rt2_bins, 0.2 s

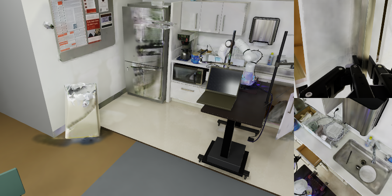R 219 461 -120, 83 0 -56, -56 -1 -83, 18. Camera -3036 -241 1180, 76 45 -46, 51 -86 0

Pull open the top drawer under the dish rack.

0 122 128 128 128 128 128 254
